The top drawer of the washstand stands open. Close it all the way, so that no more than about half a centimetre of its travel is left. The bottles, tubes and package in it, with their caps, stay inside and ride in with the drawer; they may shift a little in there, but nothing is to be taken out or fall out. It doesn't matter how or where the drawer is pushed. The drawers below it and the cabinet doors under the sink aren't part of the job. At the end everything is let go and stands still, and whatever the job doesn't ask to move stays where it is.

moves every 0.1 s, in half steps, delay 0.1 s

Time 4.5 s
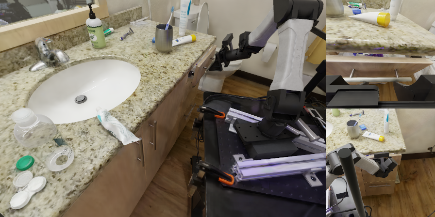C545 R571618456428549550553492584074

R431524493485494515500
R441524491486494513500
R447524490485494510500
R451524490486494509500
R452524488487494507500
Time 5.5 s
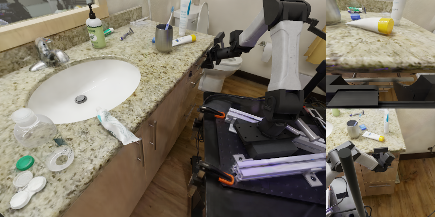C545 R562617461426546549553495584074

R465526484487494507500
R465526484489494508500
R465524484489494508500
R465524484489494508500
R465524484489494508500
R465526484489494508500
R486524470489494508500
R509524457489494508500
R532518444489494508500
R547512432487494507500
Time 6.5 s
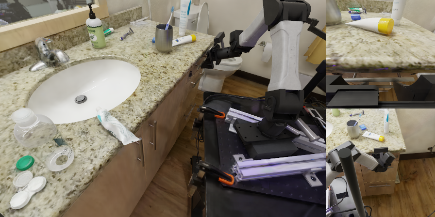C545 R562618460425546548553497585074

R544506442491496504500
R543474457
R540452458
R533442459504494502500
R529442466
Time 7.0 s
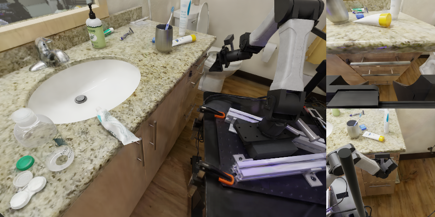C545 R572616451424547545552502585074

R515466472
R502488474
R493504474494498503500
R494508472491498504500
R494508472491498504500
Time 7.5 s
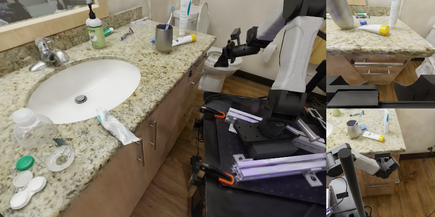C545 R576609451424546546551498586074

R495508475494500503500
R496504482
R498500490
R500494500
R502494501
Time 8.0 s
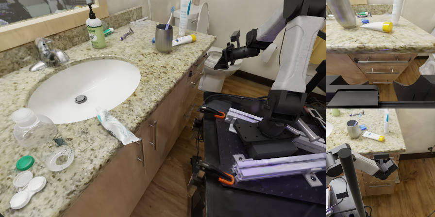C545 R575611447423547544551502586074

hold
hold
hold
hold
hold
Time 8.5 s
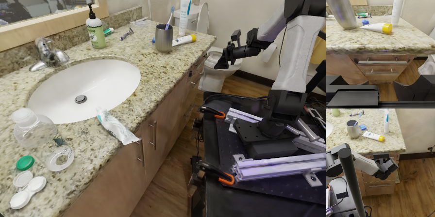C545 R575610447423546545551501586074

hold
hold
hold
hold
hold
